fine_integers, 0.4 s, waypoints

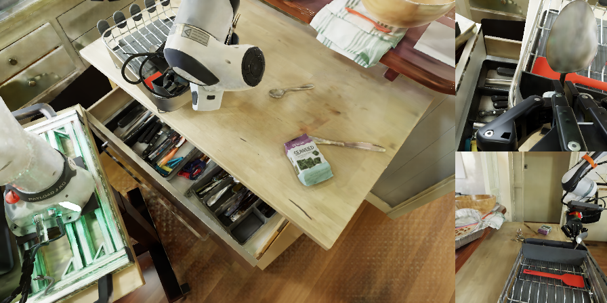R 373 122 173, -27 74 -61, 89 43 13, 6. Camera 242 -433 778, 22 40 -89, 88 -48 1
37299,12179,17281,-11804,-20207,-7339,619

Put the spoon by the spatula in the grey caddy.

37661,12568,17176,-11764,-20260,-7786,0
